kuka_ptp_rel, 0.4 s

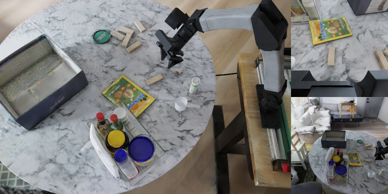R joints -30 118 86 -36 -36 -58, 424 -164 44, 55 36 -75, 57 -82 3, 48. Camera 468 454 905, 4 -46 -89, -100 -7 -1

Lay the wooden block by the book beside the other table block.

PTP_REL {A1 1.67, A2 -1.30, A3 -3.67, A4 5.13, A5 -1.21, A6 3.71}
GRIP(47.9)
